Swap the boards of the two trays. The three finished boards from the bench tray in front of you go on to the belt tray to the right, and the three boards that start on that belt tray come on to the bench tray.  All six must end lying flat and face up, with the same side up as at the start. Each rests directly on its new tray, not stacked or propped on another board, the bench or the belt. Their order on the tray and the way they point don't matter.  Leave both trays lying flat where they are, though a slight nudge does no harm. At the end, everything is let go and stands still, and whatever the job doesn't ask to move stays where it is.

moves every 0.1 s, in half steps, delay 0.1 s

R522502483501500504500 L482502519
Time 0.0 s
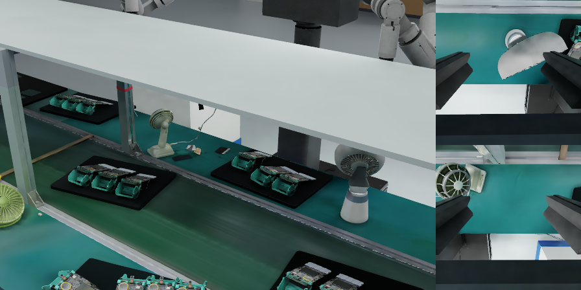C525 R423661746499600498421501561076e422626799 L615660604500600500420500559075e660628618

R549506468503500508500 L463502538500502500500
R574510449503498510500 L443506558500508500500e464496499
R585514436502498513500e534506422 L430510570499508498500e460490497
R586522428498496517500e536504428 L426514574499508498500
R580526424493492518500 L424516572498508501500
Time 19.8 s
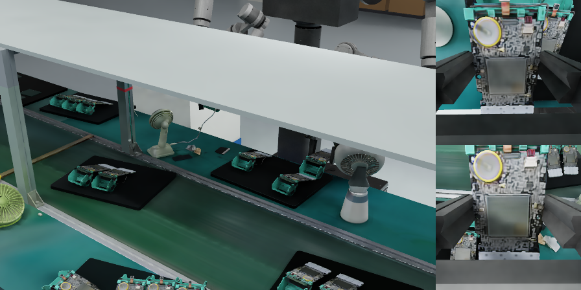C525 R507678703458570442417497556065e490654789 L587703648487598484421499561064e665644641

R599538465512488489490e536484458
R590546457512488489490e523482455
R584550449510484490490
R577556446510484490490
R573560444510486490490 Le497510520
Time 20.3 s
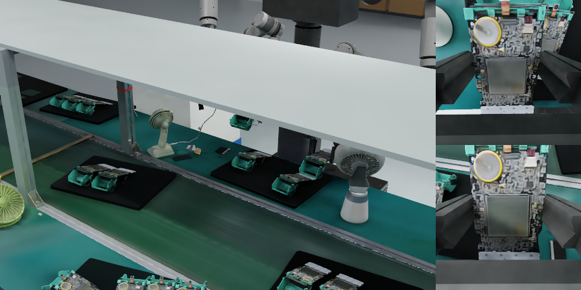C525 R531690692472579445411500545065e500650780 L587703648487598484421499561064e666646644

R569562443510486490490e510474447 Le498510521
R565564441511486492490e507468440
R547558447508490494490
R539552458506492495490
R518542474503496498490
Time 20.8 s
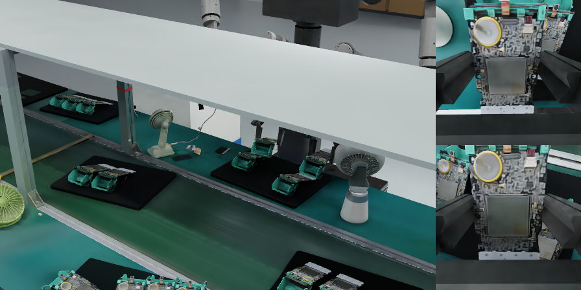C525 R547707678484585450407503536065e504644770 L587703648487598484421499561064e666647646

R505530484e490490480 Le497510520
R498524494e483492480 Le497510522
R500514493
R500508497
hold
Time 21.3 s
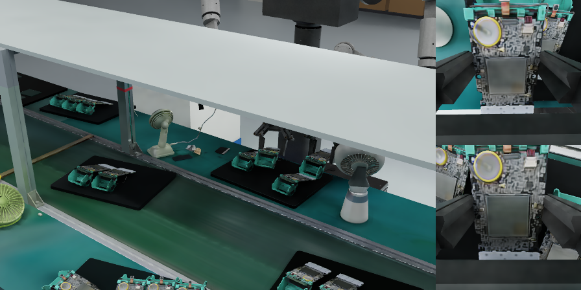C525 R549713675485586451406504535065e504642766 L587703648487598484421499561064e666648648

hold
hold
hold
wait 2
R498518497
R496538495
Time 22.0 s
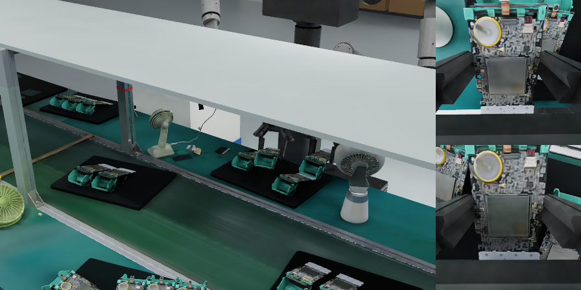C525 R549714674485586451406504535065e504642766 L587703648487598484421499561064e666648649

R495542494
R497538492
R497528492
R498522494
R499516496
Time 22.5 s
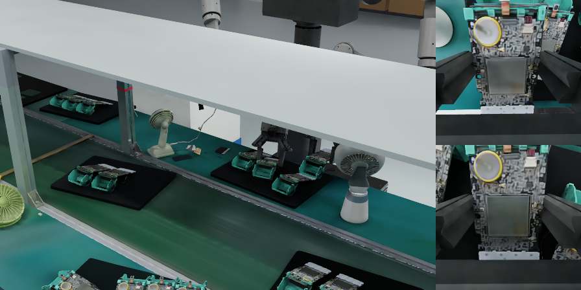C525 R547723672485586451406504535065e504642767 L587703648487598484421499561064e666648649

R499514496
R494508499500498500514
R492504503500498500510
R494502502500500500509
hold
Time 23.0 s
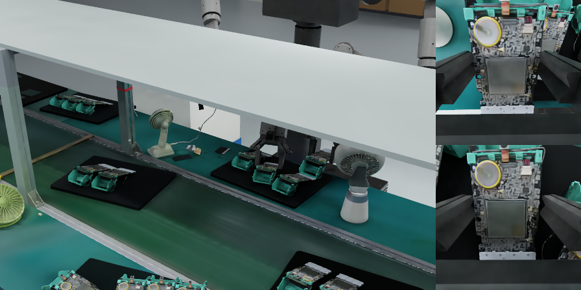C525 R546725672486586451406504534071e504643767 L587703648487598484421499561064e666648649

hold
hold
R502478509
R504454515
R498440537501506502500
R489432556501512502500
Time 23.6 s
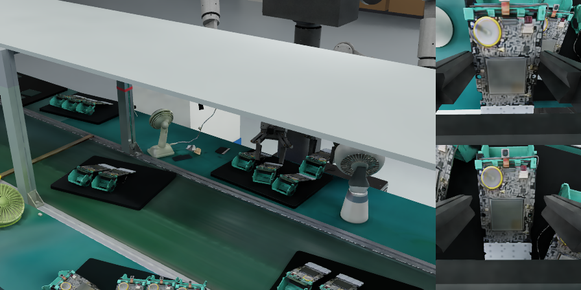C525 R547721674486586451406504534073e503643767 L587703648487598484421499561064e666648649

R477444572501522502500
R468460584501528502500
R466474584502528503500e498512524
R466480578502528503500e496510518
R475500549501518502500
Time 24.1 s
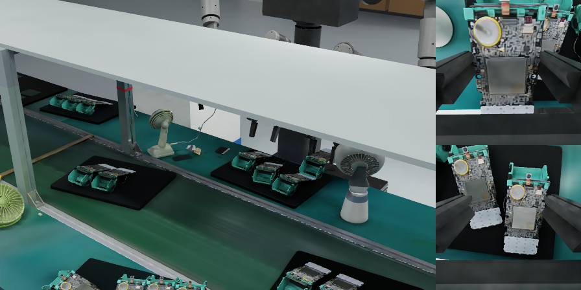C525 R540707695474586457416502555073e503647774 L587703648487598484421499561064e666648649

R482520526501510502500
R488526507
R493526498
R496520495
R498516497
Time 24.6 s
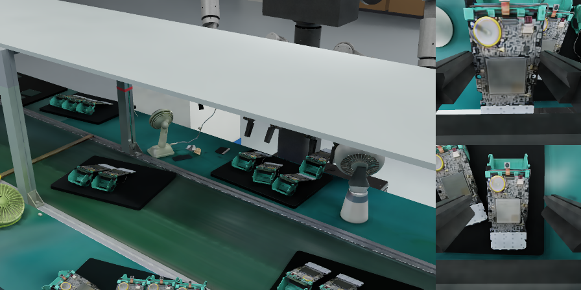C525 R537711699470586459420501560073e502648777 L587703648487598484421499561064e666648649

R499508498
hold
hold
hold
R495520494
R490542490500498497500
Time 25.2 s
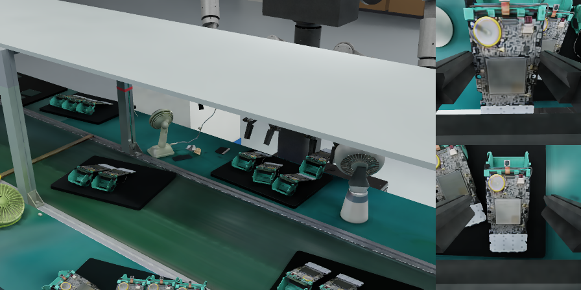C525 R536714698470586459420501560073e502648777 L587703648487598484421499561064e666648649

R489548488
R489546488
R493534490
R495526494
R496520495
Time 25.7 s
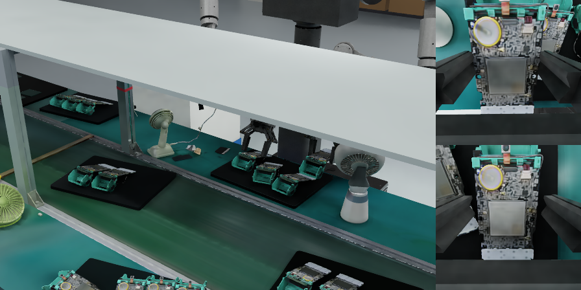C525 R534724695471586459420502560073e500649778 L587703648487598484421499561064e666648649

R498514497
R499508498500500500482
R500502500500500500482
R500500500500500500486
R500500500500500500491
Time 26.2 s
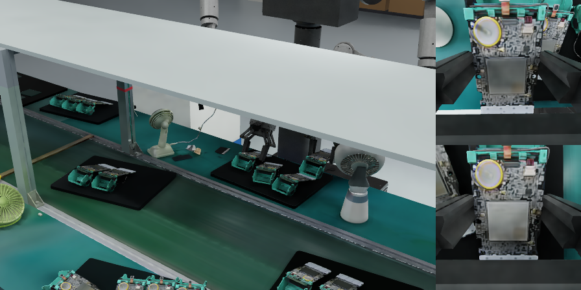C525 R533727694471586458420502560065e500649778 L587703648487598484421499561064e666648649

R500500500500500500491
R500500500500500500491
R504480505
R507460510
R508450511
R508448511
R505470506
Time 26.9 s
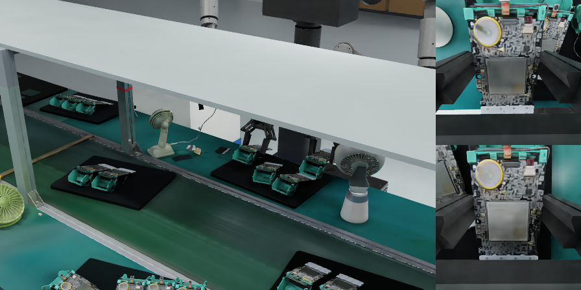C525 R534719697471587459420501560065e500649778 L587703648487598484421499561064e665648649

R501492502
hold
hold
R498474507 L475502514497500502490
R496450515500502503490 L452502526
R469436529496504505490 L426502538495500504490
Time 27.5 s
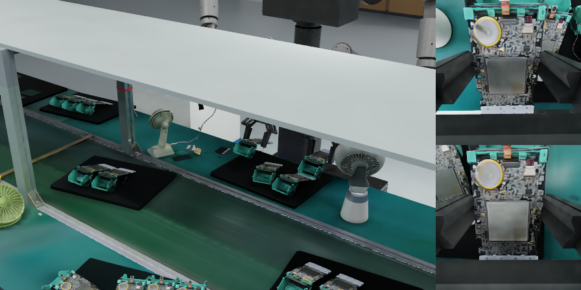C525 R534713699470586459420501560065e499649778 L584703649487598483420500561064e662648650

R443428538493504508490 L408504544494500505490
R420434540491504512490 L401504552493502508490
R416440538492504513490 L401502552493502508490e422502546
R409444536494504512490 L403502551495502506490e420496543
R407446530493504510490 L401502552495500506490
